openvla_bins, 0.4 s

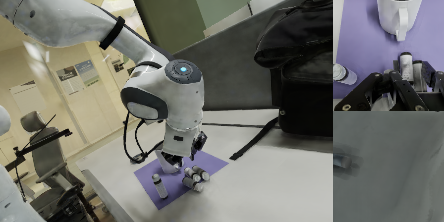R 58 151 656, 8 67 74, 87 -41 27, 40. Camera 364, -38 -90 -20

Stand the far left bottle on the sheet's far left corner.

138 128 117 135 126 130 115
